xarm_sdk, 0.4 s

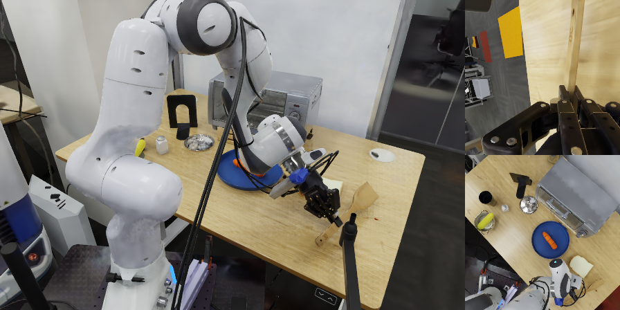R 208 -481 48, -53 -60 -60, 37 48 -80, 9. Camera -505 -272 736, 82 9 -56, 11 -99 0
arm.set_servo_cartesian([207.6, -480.6, 48.5, -126.9, -1.9, 139.9])
arm.set_gripper_position(83)

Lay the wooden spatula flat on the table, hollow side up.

arm.set_servo_cartesian([208.4, -488.2, 29.7, -125.6, -1.7, 139.4])
arm.set_gripper_position(0)
